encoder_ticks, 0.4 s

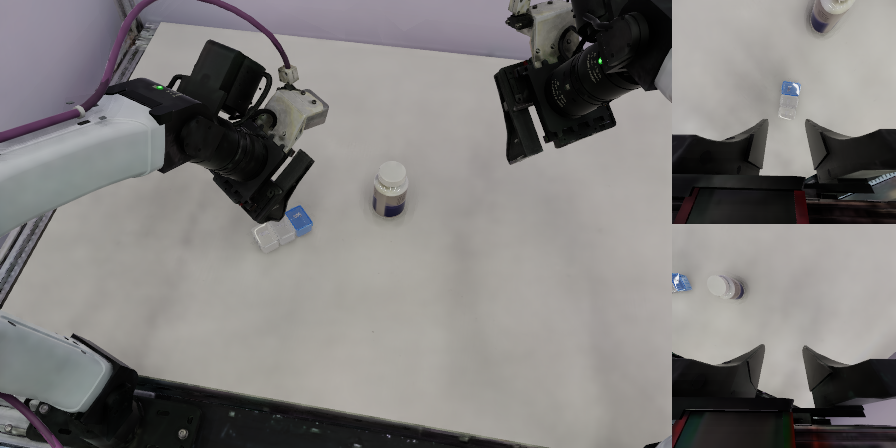R joints 20 100 94 -55 -5 -10, 375 -153 189, 42 25 -87, 53 -85 1, 59. L joints -21 81 55 -32 8 17, 299 179 110, 44 -31 -84, -62 -78 -4, 59. Camera -112 8 699, 54 10 -84, 17 -99 -1
2280,3188,3116,1427,1989,1934,59,1814,2968,2674,1679,2138,2237,59

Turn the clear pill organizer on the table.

2317,3344,3336,1236,2001,1945,58,1779,3086,2773,1595,2109,2300,58
